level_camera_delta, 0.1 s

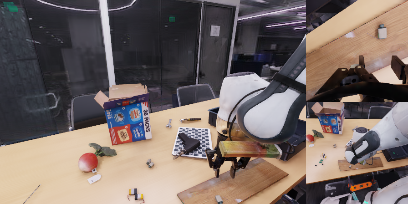R 238 409 408, 1 100 -2, -100 1 7, 49. Camera 506, -1 32 95, 100 2 0

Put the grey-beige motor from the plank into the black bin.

R489497483502492501501
